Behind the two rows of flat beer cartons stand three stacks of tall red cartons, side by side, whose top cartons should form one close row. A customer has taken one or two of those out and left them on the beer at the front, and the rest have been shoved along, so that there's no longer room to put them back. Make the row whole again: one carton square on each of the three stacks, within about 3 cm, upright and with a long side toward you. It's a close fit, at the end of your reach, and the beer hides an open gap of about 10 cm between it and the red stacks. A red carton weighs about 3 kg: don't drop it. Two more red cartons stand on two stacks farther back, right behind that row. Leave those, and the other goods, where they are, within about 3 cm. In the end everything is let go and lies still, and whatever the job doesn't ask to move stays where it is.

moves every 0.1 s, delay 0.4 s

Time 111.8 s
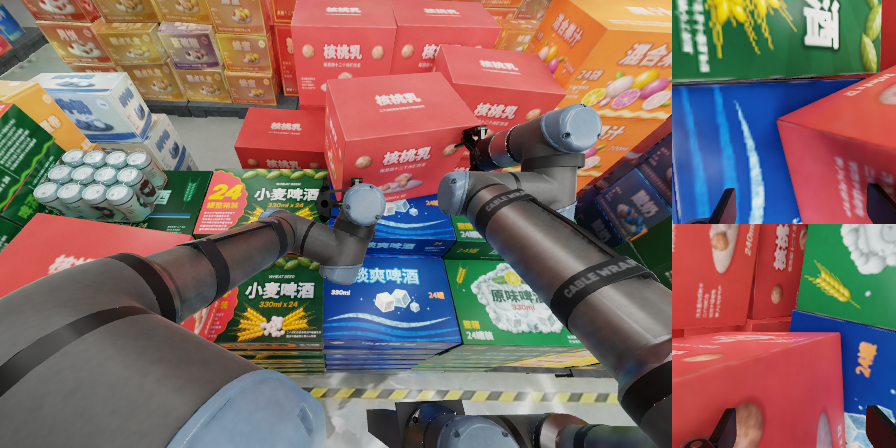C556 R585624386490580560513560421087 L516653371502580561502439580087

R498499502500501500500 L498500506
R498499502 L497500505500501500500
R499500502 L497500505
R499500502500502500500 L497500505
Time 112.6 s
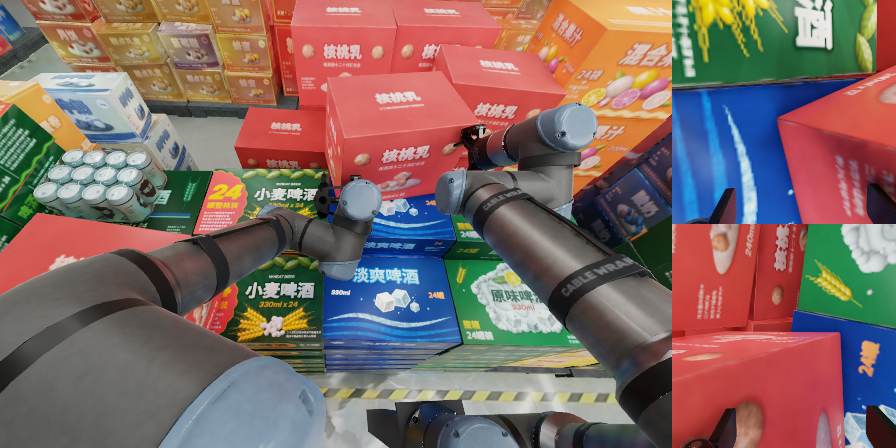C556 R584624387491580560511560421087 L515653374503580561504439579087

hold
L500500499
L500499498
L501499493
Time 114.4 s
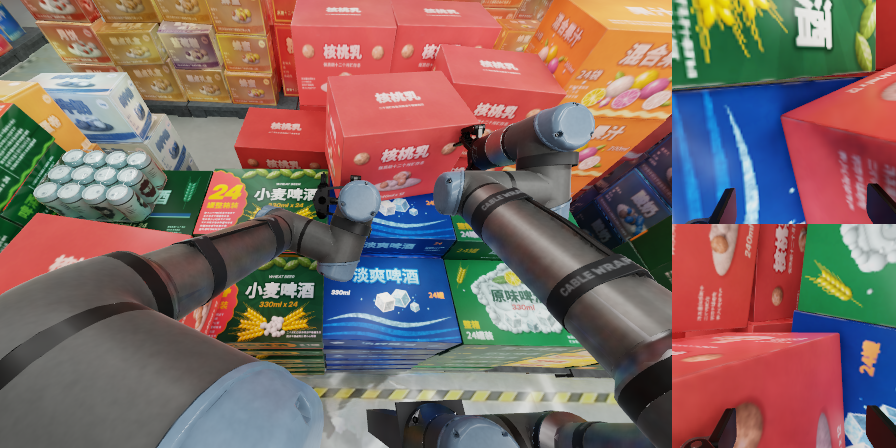C556 R584624387492580560510560421087 L515653373504579561504439579087

R498500502 L498502506
R498500501 L498502506
R497500501499501500500 L498501506
R497499501 L498501505499501500500
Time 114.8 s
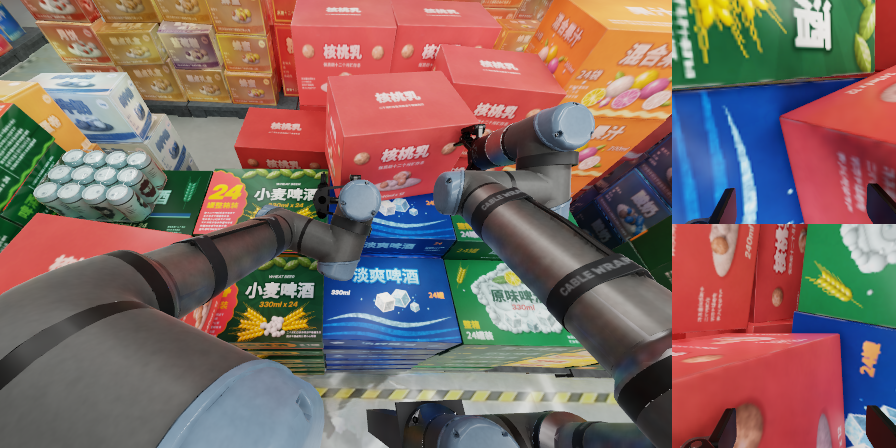C556 R585624387493580560510560421087 L515653373503579561504439579087

R498499501 L498501505
L498501505
R499500501 L498501506
L498501507
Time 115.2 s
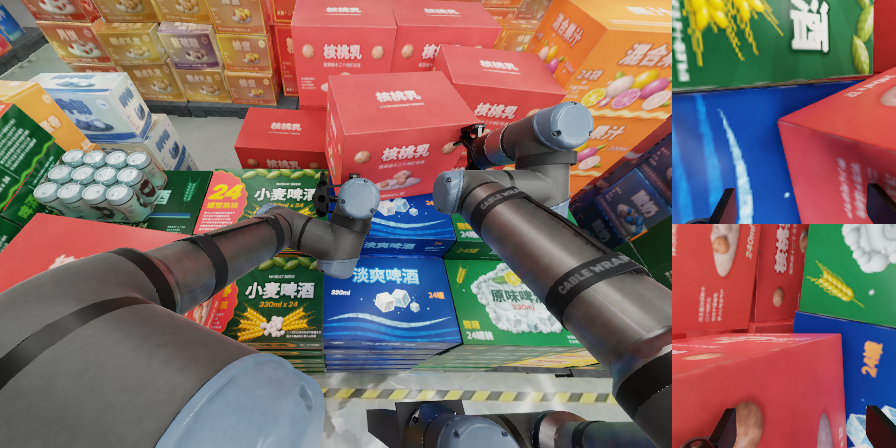C556 R584624388493580560510560421087 L514653375503579561503439579087

R499500501 L498502507500501501500
R499500501500501500500 L498502507
L498502507
L498502507
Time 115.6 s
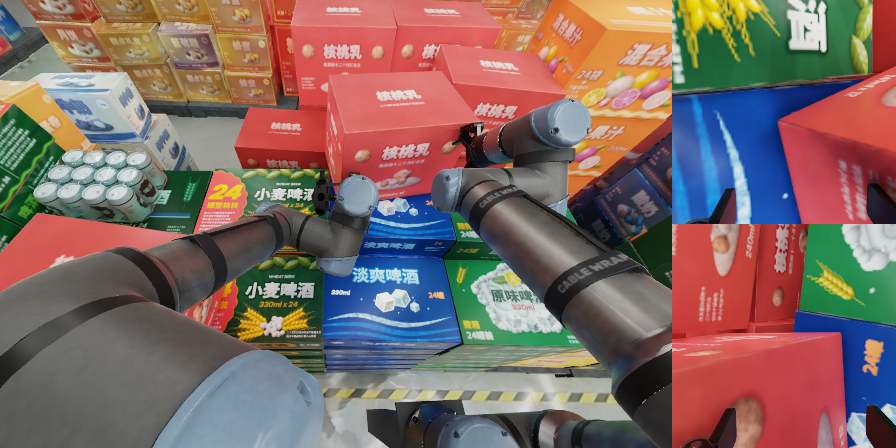C556 R584623388493580560510560421087 L514653375504580560504440580087

R499500501 L498502507500501500500
R500500501500502500500 L497502507
R499500501 L497502507
R500500500500500500500 L500500500
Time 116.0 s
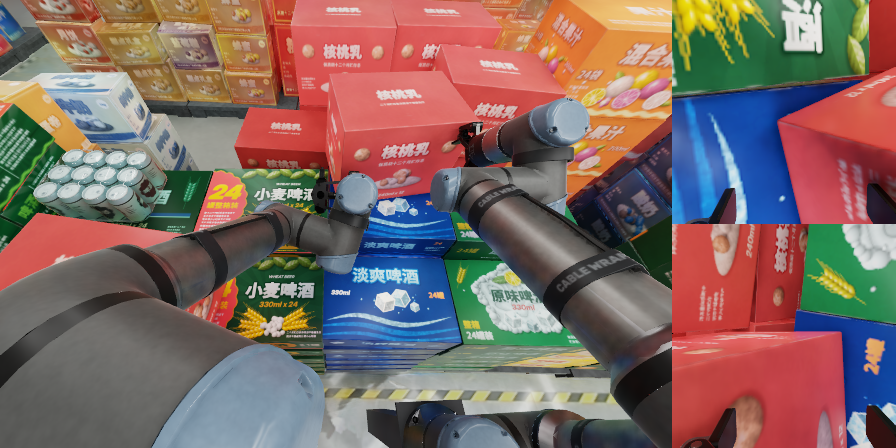C556 R583623389493580560509560420087 L514653376504580560505439579087

hold
hold
hold
hold
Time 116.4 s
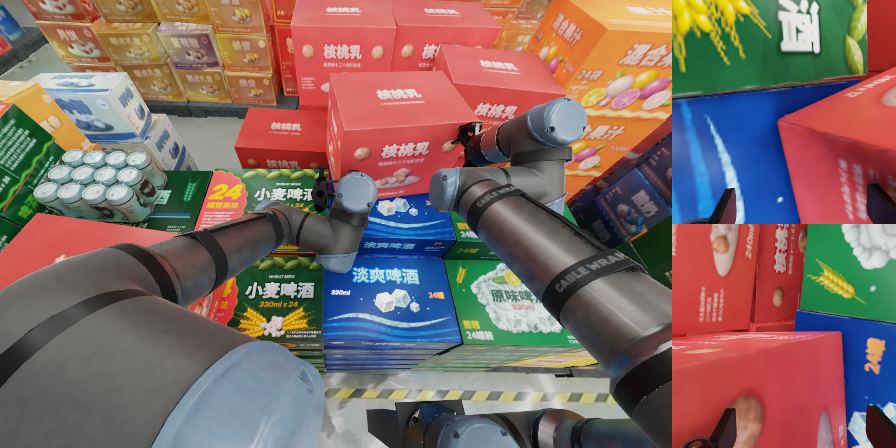C556 R583623389494580560508560420087 L514652377504580560505439579087

hold
hold
hold
hold
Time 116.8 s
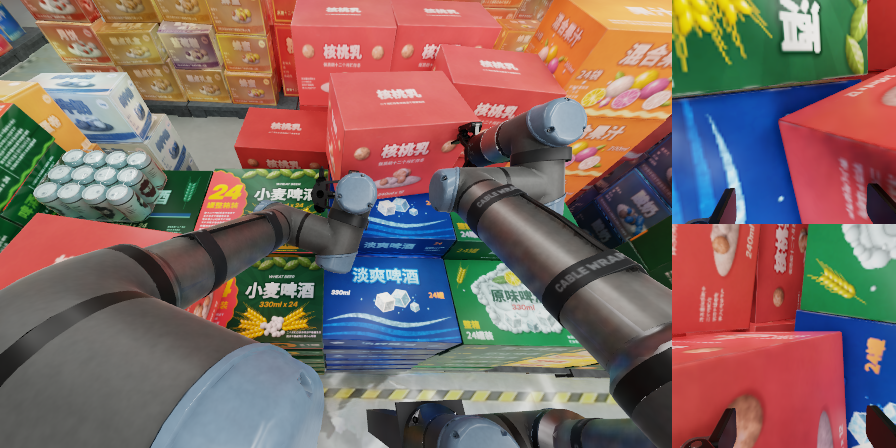C556 R583623389494580560509560420087 L514652377504580560505439579087

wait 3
L499502500
R501501500 L499503500
R501502499 L499504500
R501502499 L499505500
R501502499 L499506500
R501502499 L499507500
R500500500 L500500500
hold
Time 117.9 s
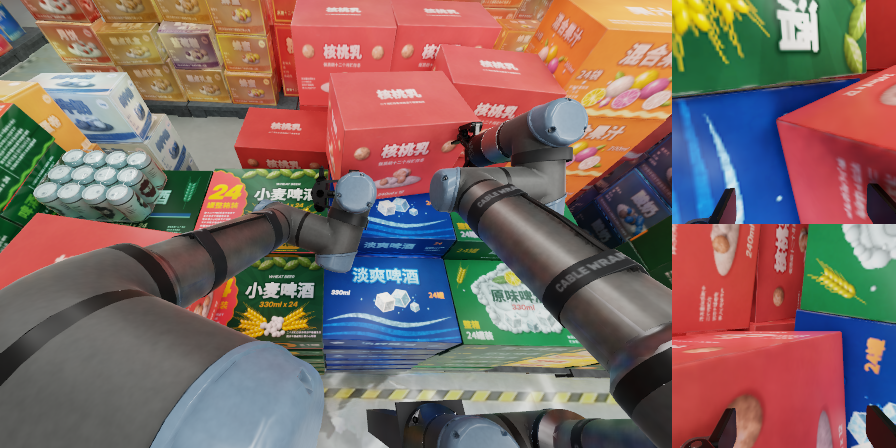C556 R583623389493580560509560420087 L514652377504579561506439579087

L500499499
L501494499
L500494498
L501489497
L501489497
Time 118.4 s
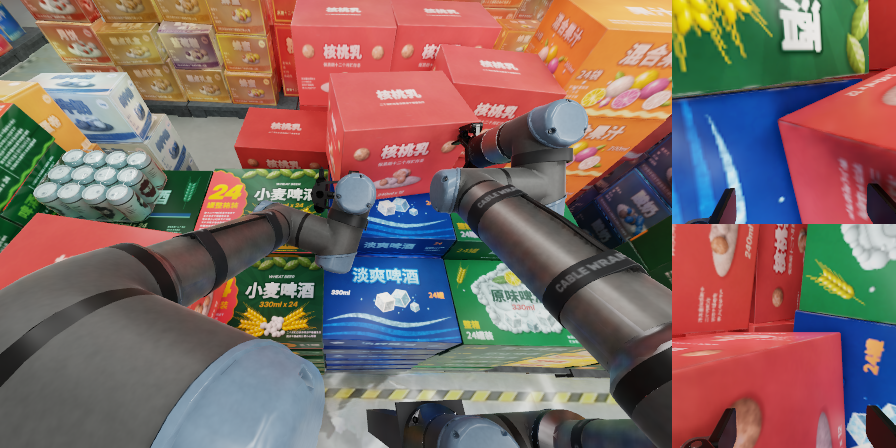C556 R583624389494580560509560420087 L514653377504580560506439579087

L501491498
L501493498
L501495499
L500497499
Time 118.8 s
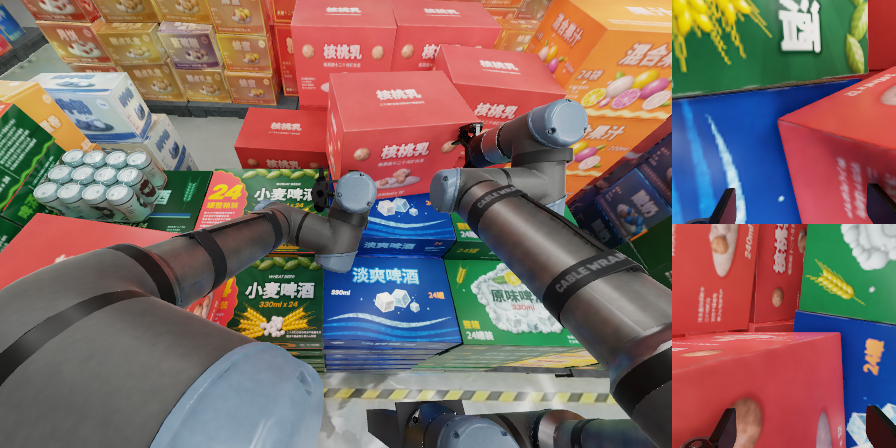C556 R583624389494580560509560420087 L514652377504580560506440580087

L500497499
L500498499
hold
hold
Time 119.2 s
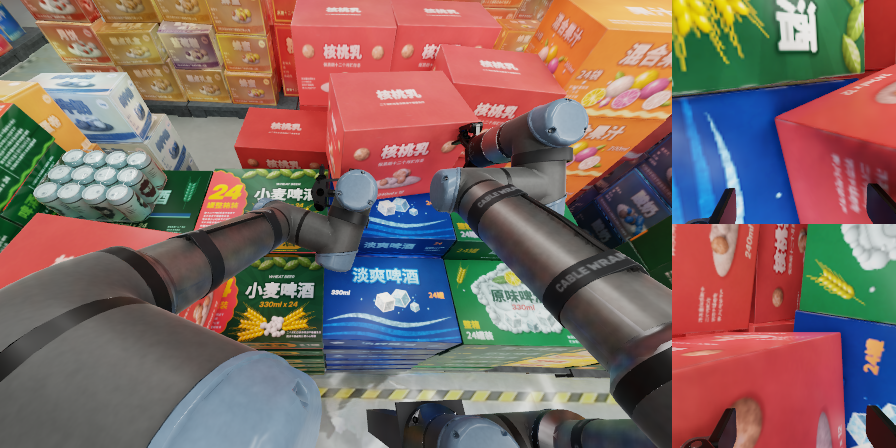C556 R583624389494580559509560420087 L514651376504580560506440580087

hold
hold
hold
hold
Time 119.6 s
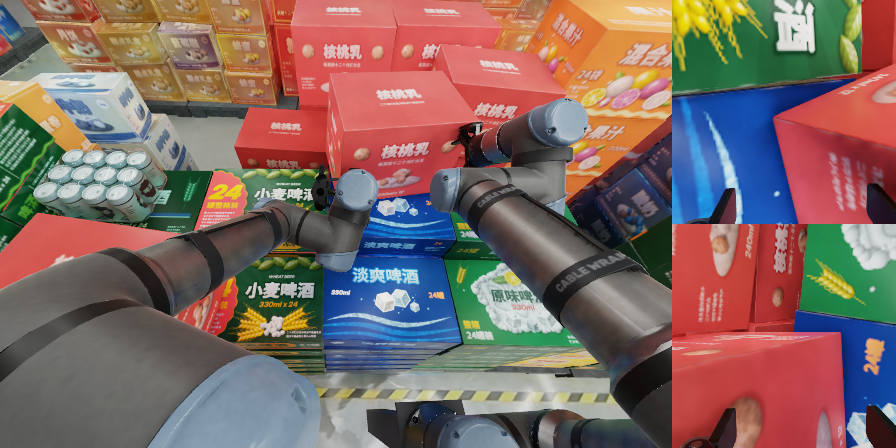C556 R583624389494580559509560420087 L514650376504580560505439579087

R500501500 L500503501
R500501499 L500506502
R500502499 L499508503
R500502499 L499511503
R501502499 L499511503
R501501499 L499511503
L499509503
R500500500 L498506503
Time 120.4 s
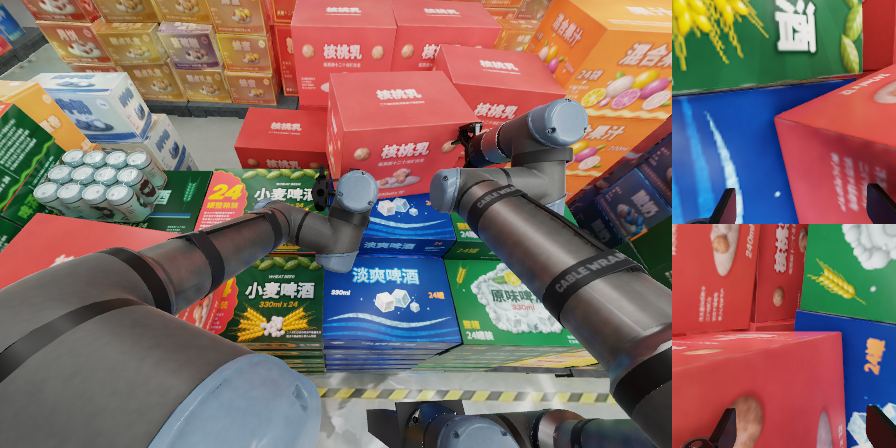C556 R583624389493580560509560421087 L514651376504579561505439579087

L498504504499501500500
L500500500500500500500
hold
L500499499
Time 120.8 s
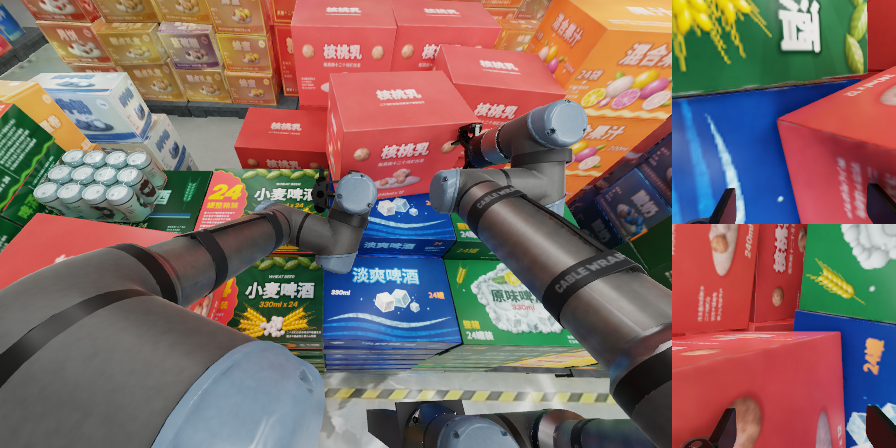C556 R583624389493580560509560420087 L514653377504579561505439579087

L501501495
L502501495
L502500496
L501500497
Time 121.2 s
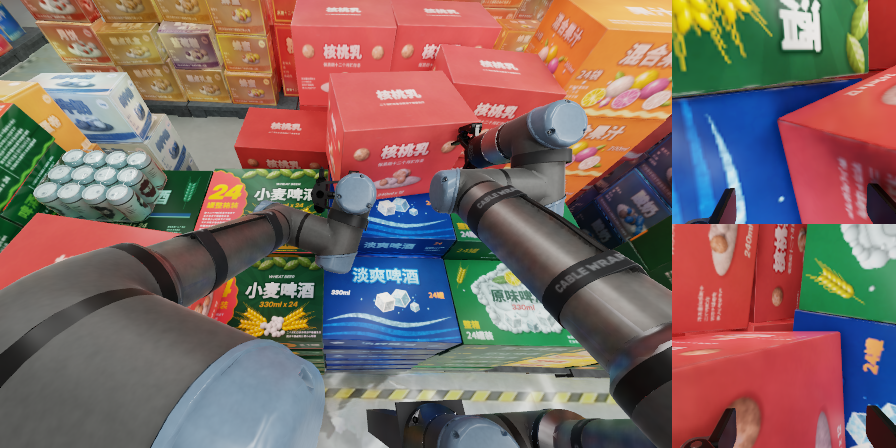C556 R583624389493580559509560420087 L514653377504580560506439579087

hold
hold
hold
hold
hold
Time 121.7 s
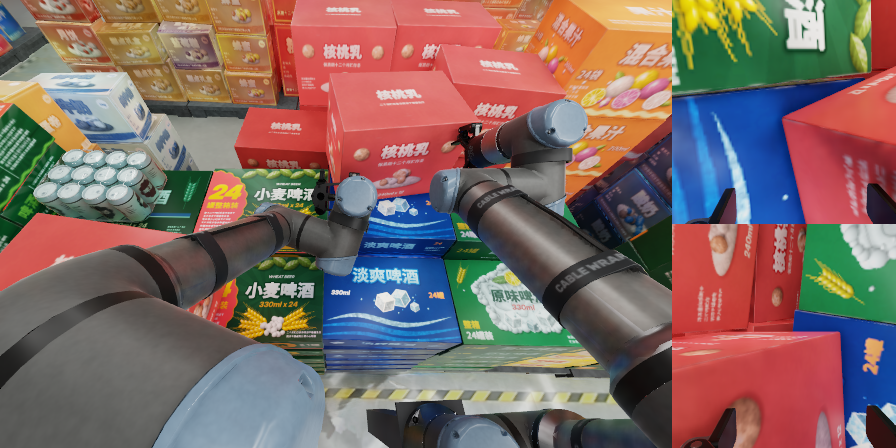C556 R583624389494580559509560420087 L514653376504579561505439579087

R500501500 L500501502
R500501500501499500500 L499502503499500500500
L499502504
R500501499 L499502505
R500502498 L498503506
R501501498 L498503506
R501500499 L498503506
L499502505
R500498501500501500500 L499501505
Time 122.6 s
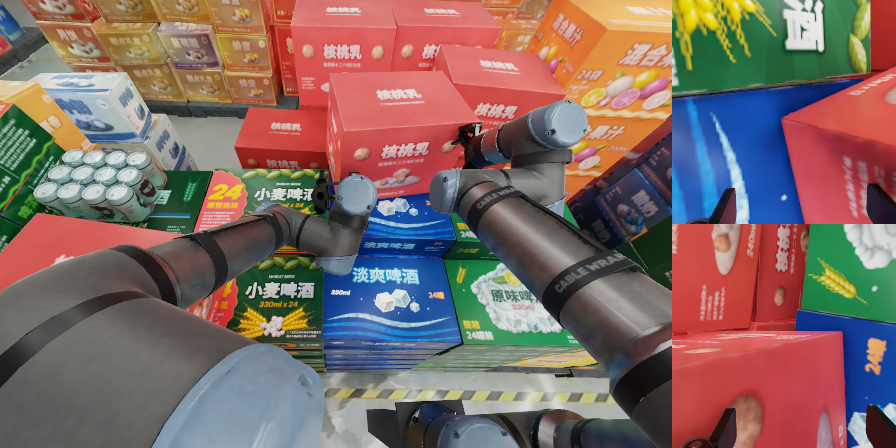C556 R583624389493580560509561421087 L514653376504580560505439579087

R500500500 L500500500
hold
L500499499
L500499498
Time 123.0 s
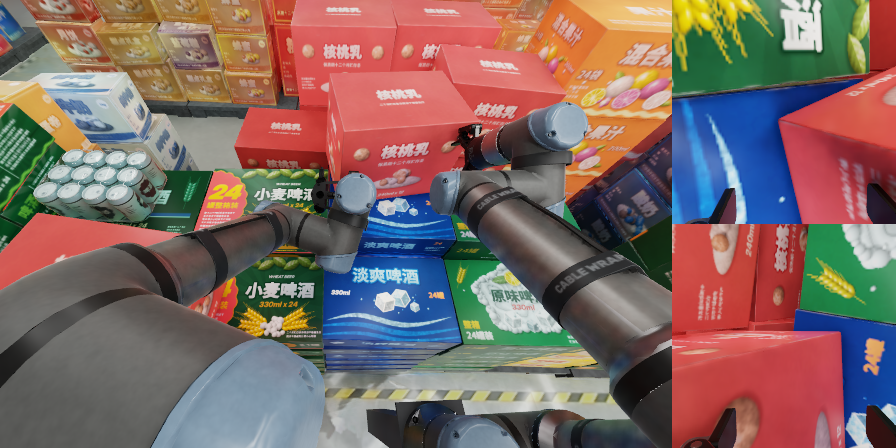C556 R583624388493580560509560421087 L514653377504580560505440580087

hold
hold
hold
hold
hold
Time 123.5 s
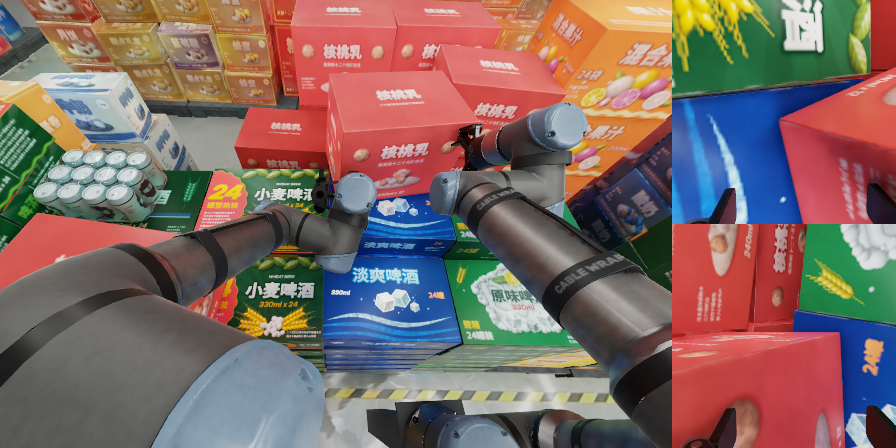C556 R583624388493580560509560421087 L514653377504580560505440580087

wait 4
R500500499 L497499496
R500500497 L494499492
R500500495 L487498488501502500500
R500500493 L480496486501503500500
R500501493 L470495487501507500500
R500501493 L462494488500510500500
R501501494 L454494497500514500500
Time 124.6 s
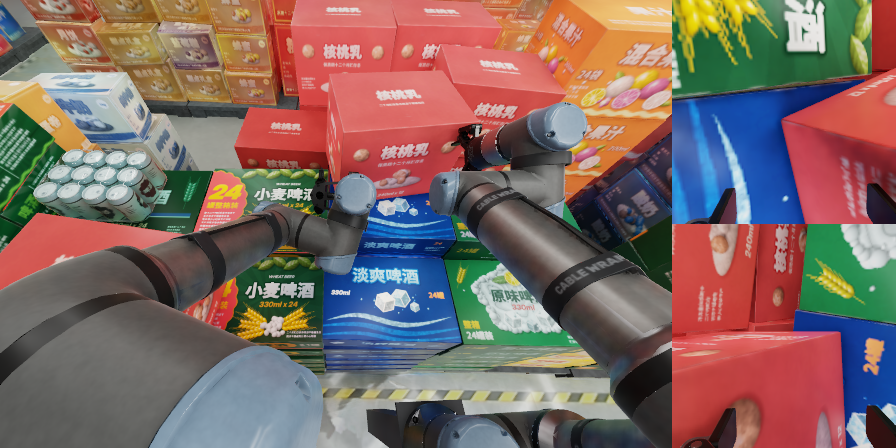C556 R583624388493580560509561421087 L513653375504580560505440580087

R501501496 L449494506500517500500
R501501497 L448495520500519500500
R501502498 L449495532500520500500
R501502499 L454496546501520500500
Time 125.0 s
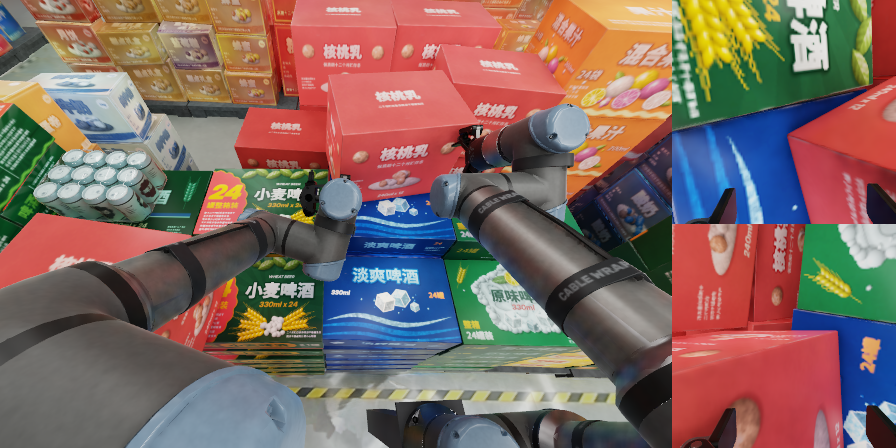C556 R583624387493579560509561421087 L507652372507580560509440579087

R501502499 L459496556501520500500
L466497566501520500500
L472498571500519500500
L478499575500518500500
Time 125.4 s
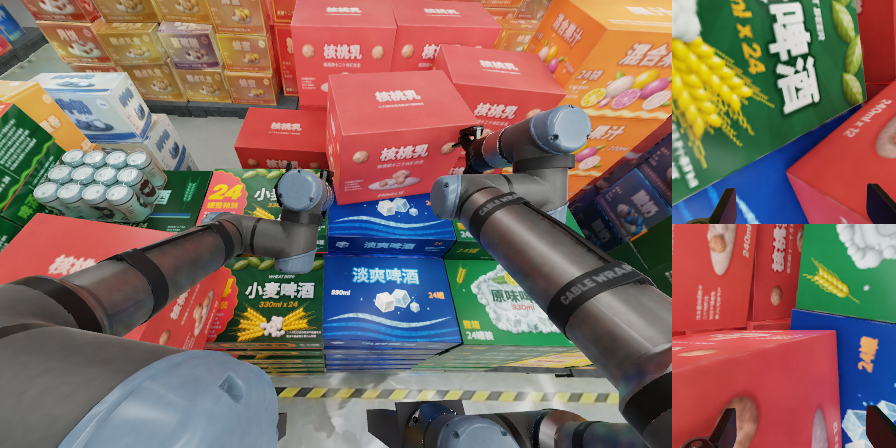C556 R583624386493579560509561421087 L495651376516580558521440577087

L484500578500518500500
L488501579500517500500
L492501579500517500500
L496501574500515500500
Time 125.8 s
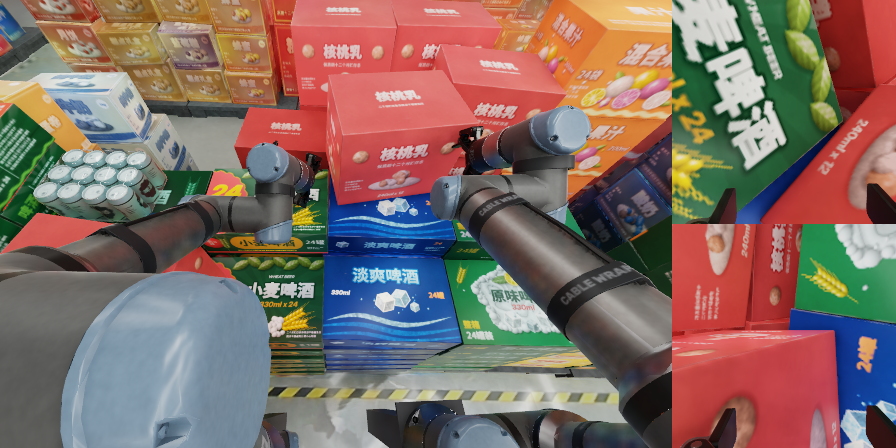C556 R583624386493580560509561421087 L486650391525580555533440572087

L499501569500514500500
L503501557500511500500
L506501547500508499500
L508502535500505499500
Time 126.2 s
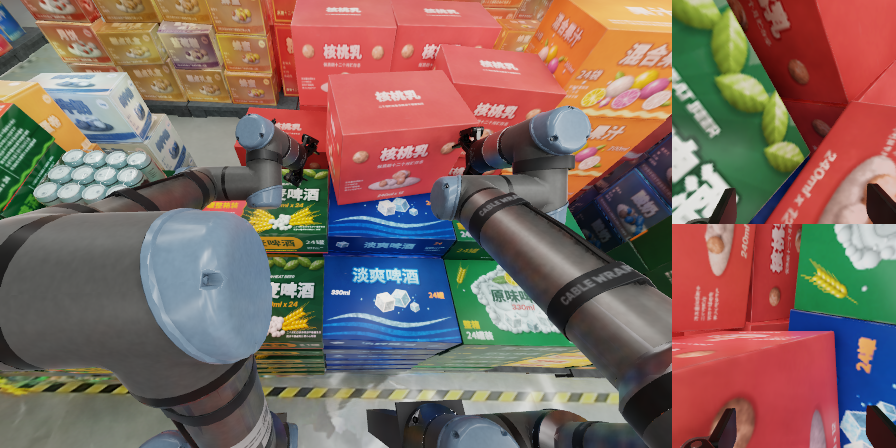C556 R583624386493580560509561421087 L483649409532580551544440567087

L509502525500503499500
L507502516
L506502509
L503501505
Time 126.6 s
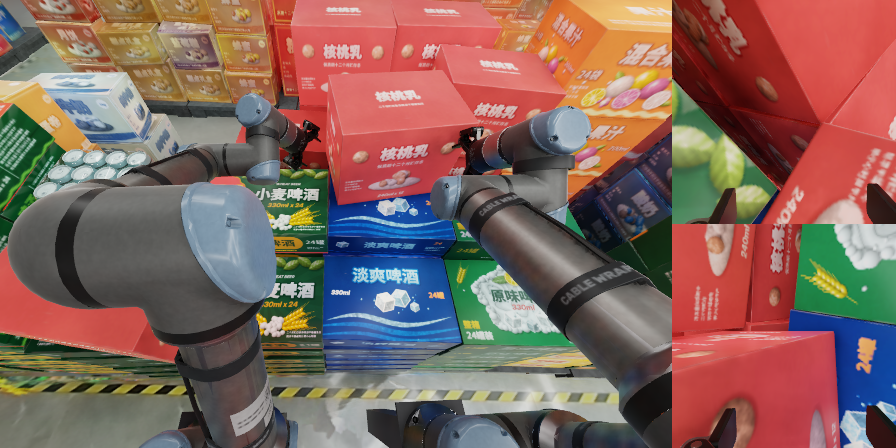C556 R583624386493580560509561421087 L484649424537580547550440562087

L502501502
hold
hold
hold
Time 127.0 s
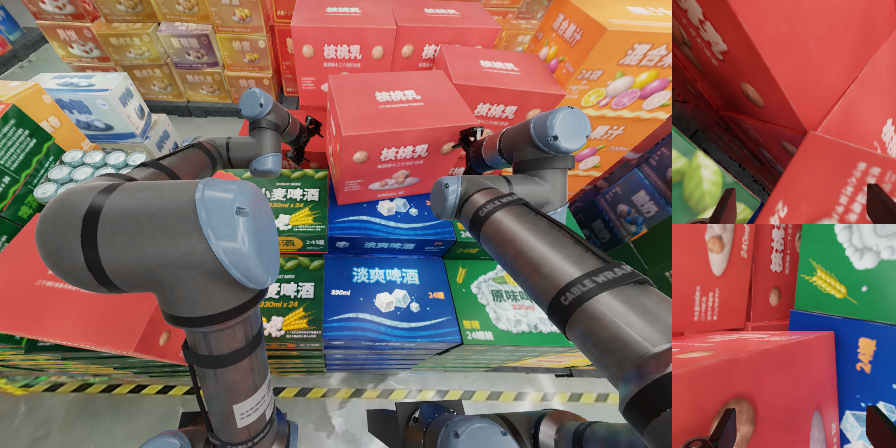C556 R583624386493580560509561421087 L485649428539580547551439561087

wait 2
L500501500
L501501500499500501500
L502501500
L503501500
L503500500
L503500501
L504500501
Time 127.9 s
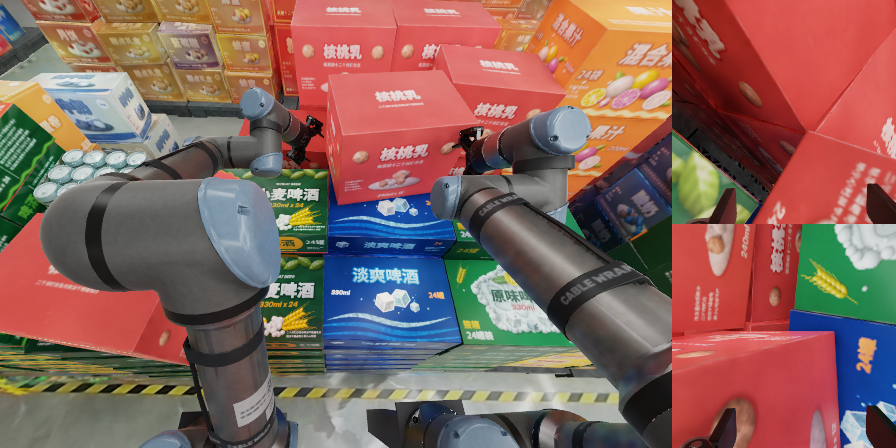C556 R583624386493580560509561421087 L486650429539580546551439561087

L504500501
L504500501
L504500501
L504500501
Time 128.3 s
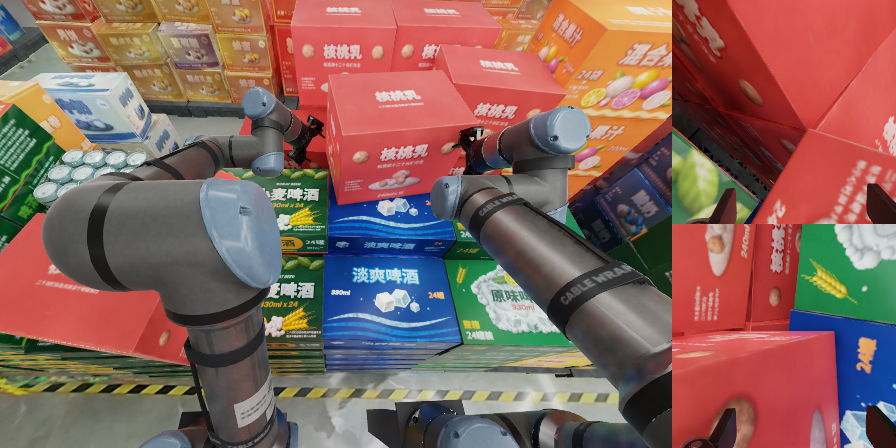C556 R583624386493580560509561421087 L487650429538580546551440562087

L504500501
L504500501
L504500502
L504500502
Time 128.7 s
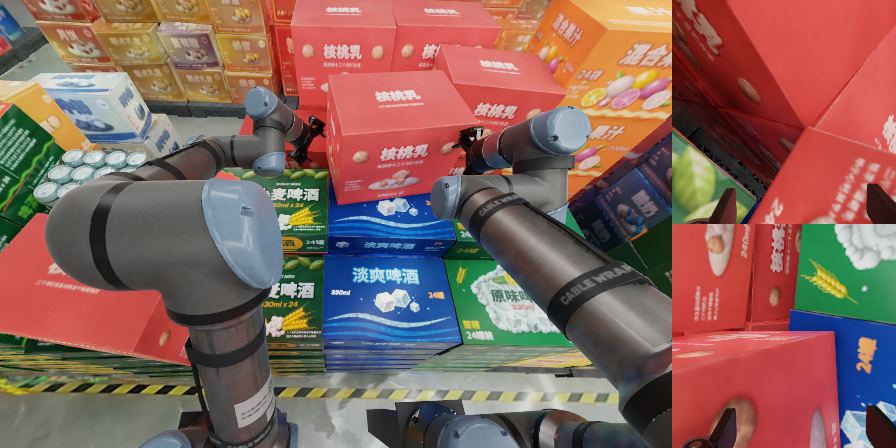C556 R583624386493580560509561421087 L488650429538580546551440562087

L504499502
L504499501
L504499501
L504500501
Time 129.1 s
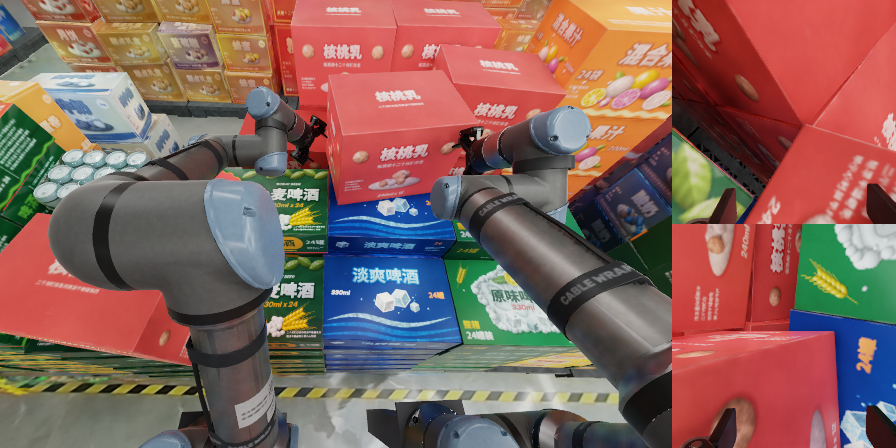C556 R583624386493580560509561421087 L489650429538580546551440562087

L504500501
L503500502
L503500502
L503500501
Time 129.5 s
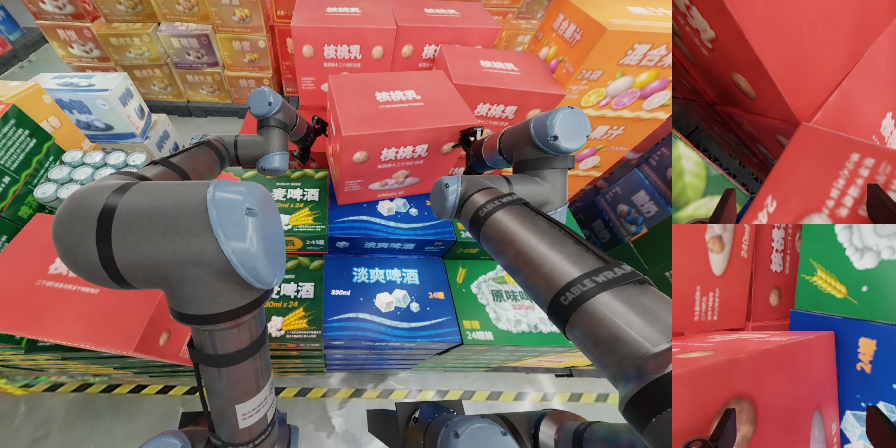C556 R583624386493580560509561421087 L490650429538580546551440562087

L502500501
hold
hold
hold
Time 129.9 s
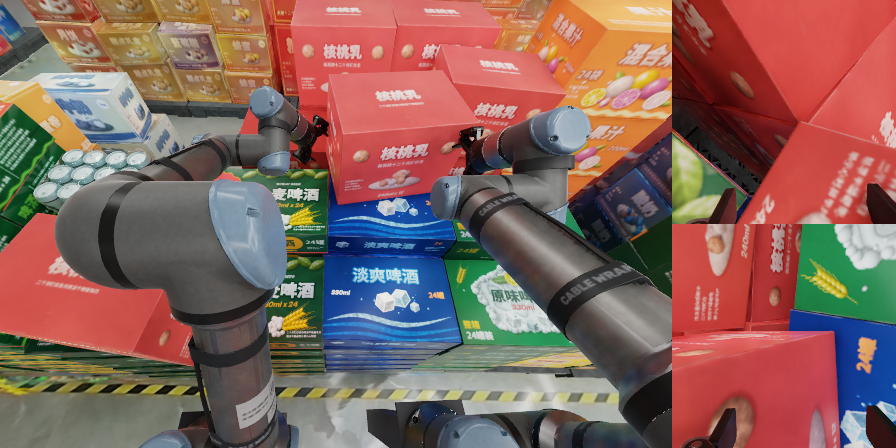C556 R583624386493580560509561421087 L491650429538580546551440562087

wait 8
L502500499
L503500499
L504500500
L505500500
L506501500
L507501500
L508501500
L509501499
L509501499
L500500500
hold
L495500499
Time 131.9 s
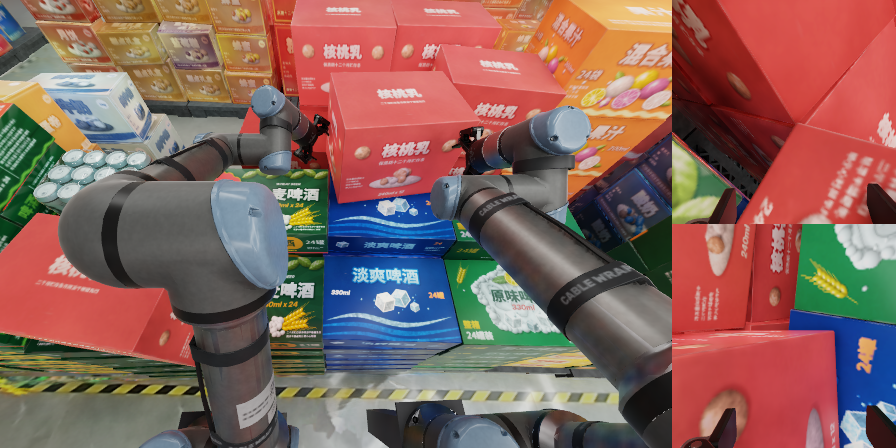C556 R583624386493580560509561421087 L491650430538580546551440562087

L495500499
L495500499
L496500499
L497499500
L498499500
L499498500
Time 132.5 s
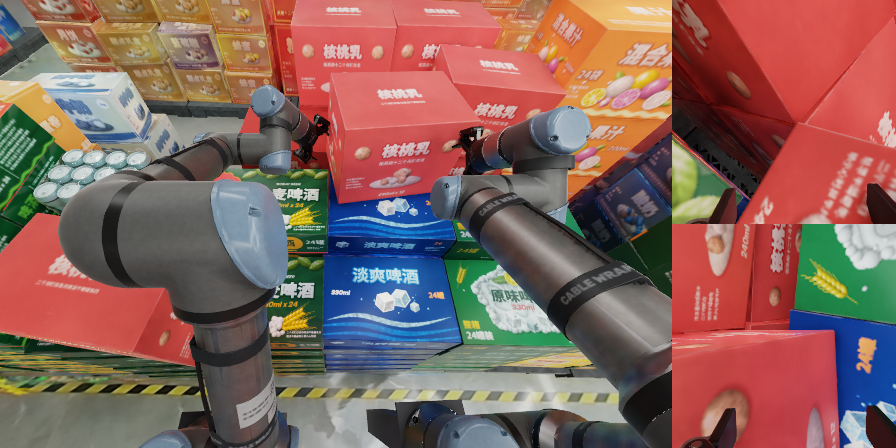C556 R583624386493580560509561421087 L491650430538580546551440562087

hold
hold
hold
hold
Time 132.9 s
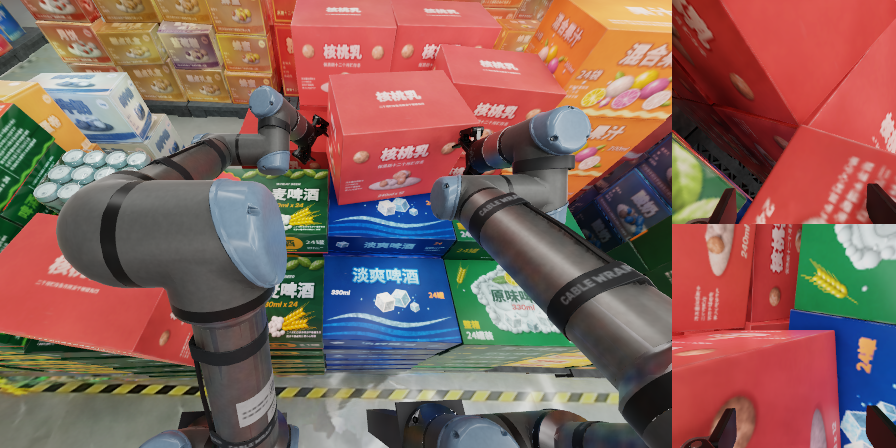C556 R583624386493580560509561421087 L490650430538580546551440562087

hold
hold
hold
hold
L500500500
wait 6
L501500500501499500500
L502500500
L503501500
L504501499
L504501499
L504500499
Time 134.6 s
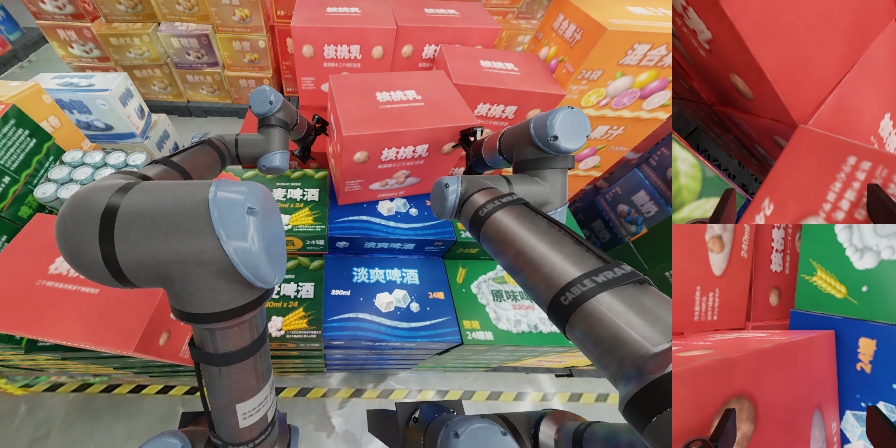C556 R583624386493580560509561421087 L490650430538580546551440562087

L504500499
L505500499
L506499500
L506499500
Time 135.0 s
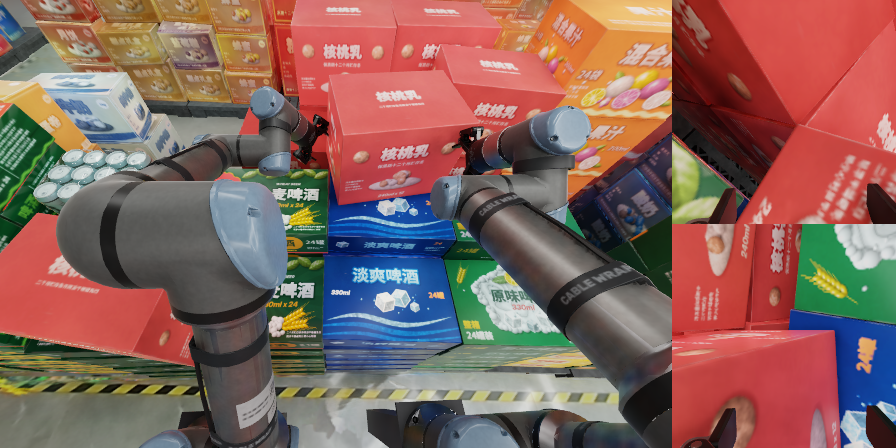C556 R583624386493580560509561421087 L491650430538580547551440562087

L507499500
L508499500
L508499500
L507500500
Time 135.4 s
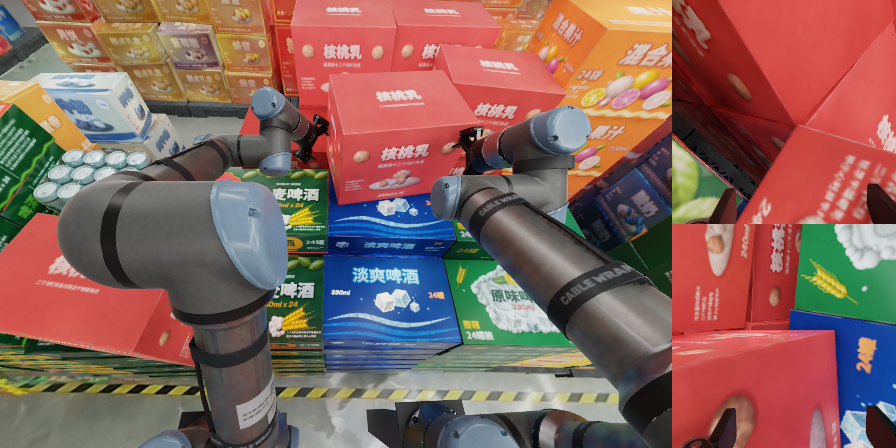C556 R583624386493580560509561421087 L491650430537580547550440562087

L507501499
L508501499
L508501499
L508501500
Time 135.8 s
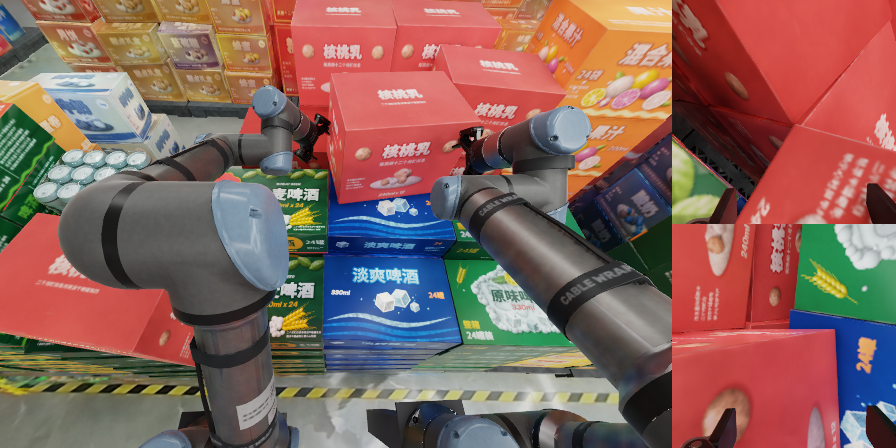C556 R583624386493580560509561421087 L492649430537580547550440562087

L508502500
L507502500
L505502499
L505502499
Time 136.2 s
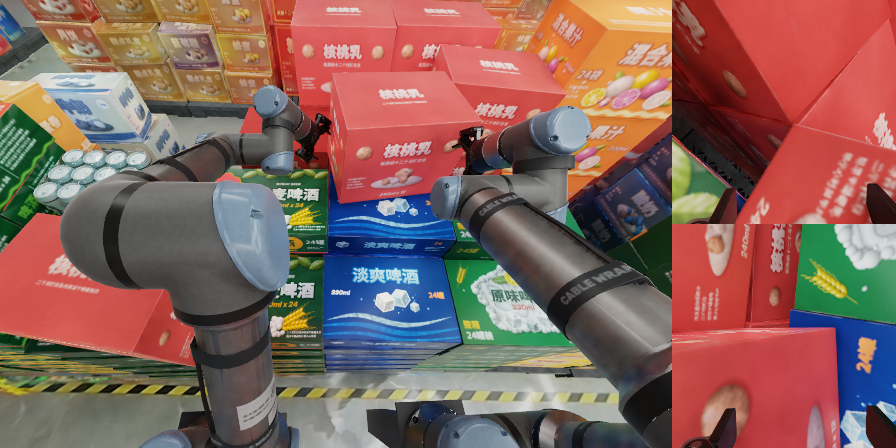C556 R583624386493580560509561421087 L493649430537580548550440562087

L504502499
L504502499
L504502499
L504502499
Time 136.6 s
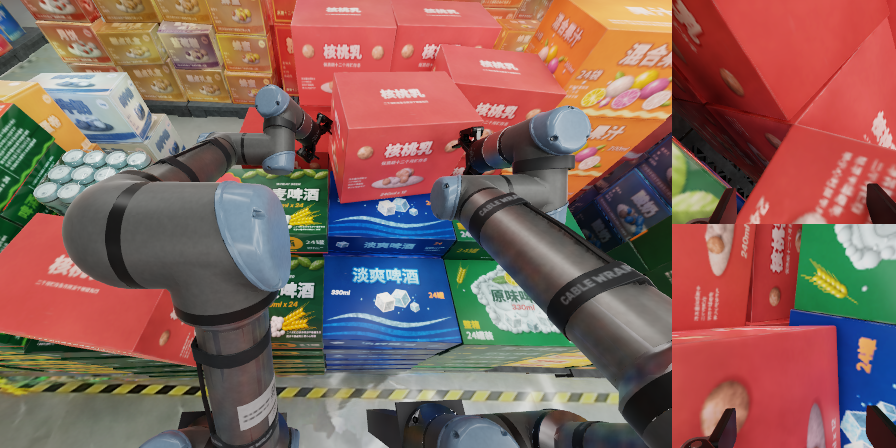C556 R583624386493580560509561421087 L493649431537580548550440562087

L504502499
L504502499
L504502499
L504502499
L504502499
L504502499
L501503498
L498503497
L493503495
L488503494
L483502491
L479501490
L479501483500499500500
L481501476500497500500
L485500464500494500500
L488500454500492500500
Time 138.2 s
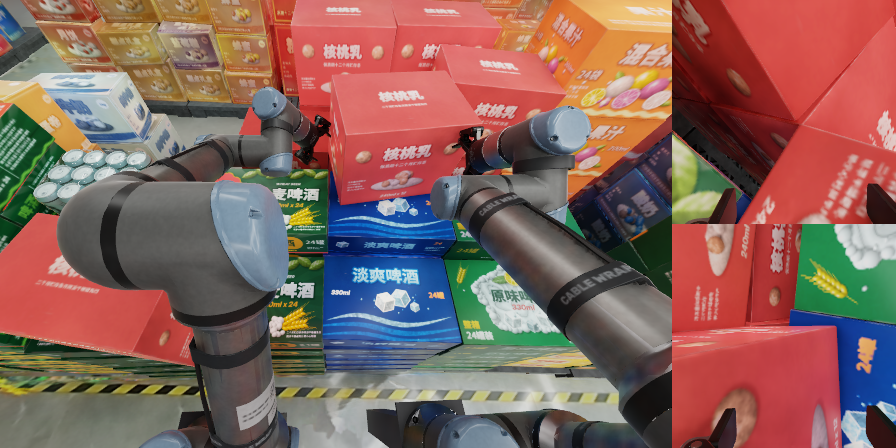C556 R583624386493580560509561421087 L491650429538580547551440562087

L492500443500489500500
L496500435500487500500
L499500429500486500500
L502500425500485500500
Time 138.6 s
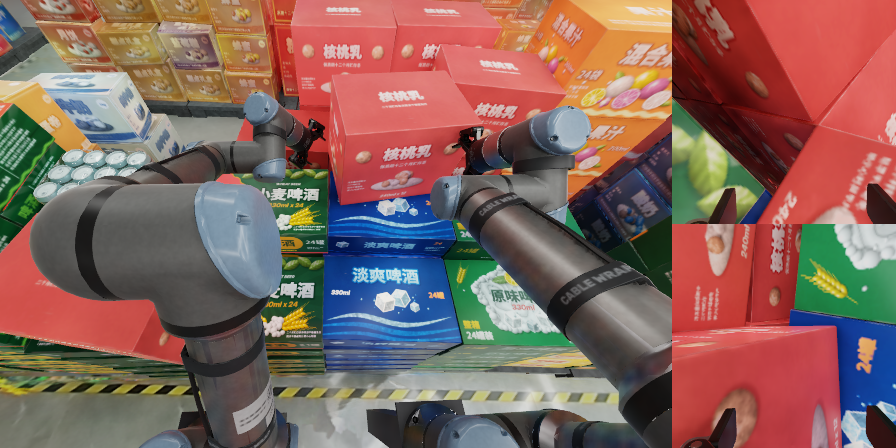C556 R583624386493580560509561421087 L487650424537580548549440563087

L506501424500485500500
L510501424500484500500
L516502426500483500500
L521503428500483500500
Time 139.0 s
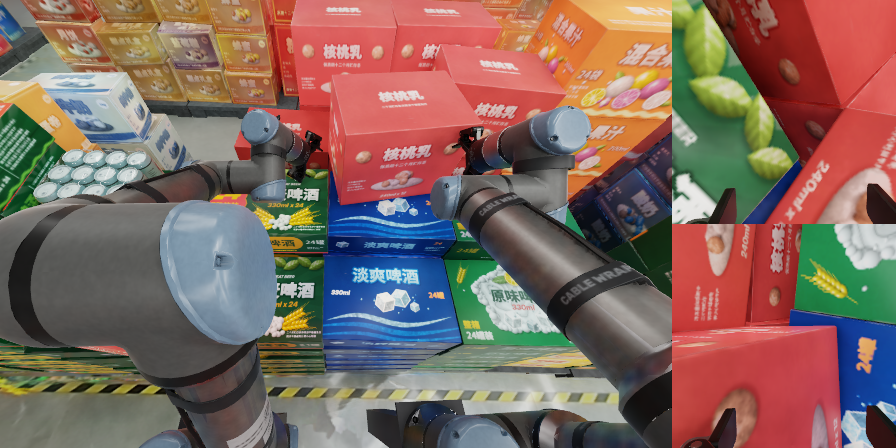C556 R583624386493580560509561421087 L486650409532580551543440568087

L528504433500482500500
L533505439500482500500
R501500501500499500500 L540505449500481500500
L545505458500481500500
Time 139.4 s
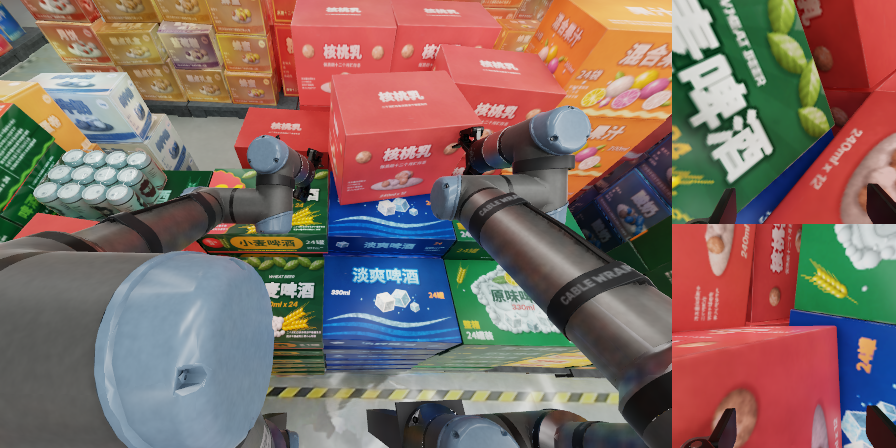C556 R583624386493580560509561421087 L488650391524580555533440573087

R503500502 L548505471501481500500
R504500503500498500500 L550505481501482500500
R504500503 L546506493500485500500
R504500503 L541506501500487500500
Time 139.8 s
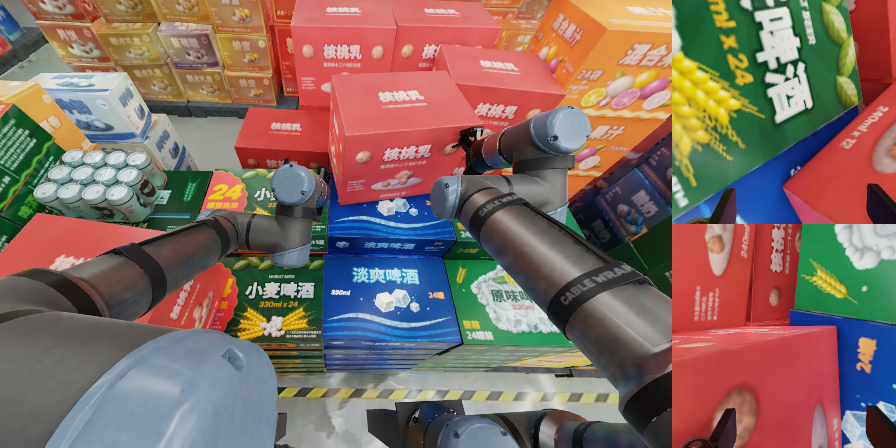C556 R583624386493580560509561421087 L496651376516580558522440577087

R503500502 L532506508500491500500
R502500501 L524506512500494500500
L516505514500497500500
L511505514
